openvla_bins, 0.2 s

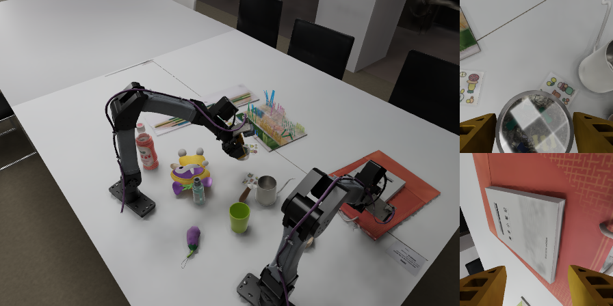R 461 149 1068, 50 20 84, -57 81 15, 48. L 49 -16 1209, 65 54 54, 7 67 -74, 60. Camera 956, 0 -73 -69

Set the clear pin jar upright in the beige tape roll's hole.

128 128 128 128 128 128 132 137 136 113 128 137 137 134
